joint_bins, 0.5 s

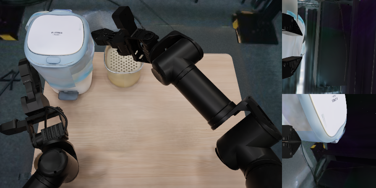R joints -55 -13 54 -61 -37 25 22, 671 99 184, 49 73 -47, 83 -56 0, 0. L joints -2 21 -31 -103 111 -55 -6, 546 305 188, 95 32 1, -2 6 100, 47. Camera 145 1 855, 41 -7 -91, -3 -100 7

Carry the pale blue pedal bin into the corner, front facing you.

126 126 133 128 124 126 127 0 126 128 126 128 129 125 128 110
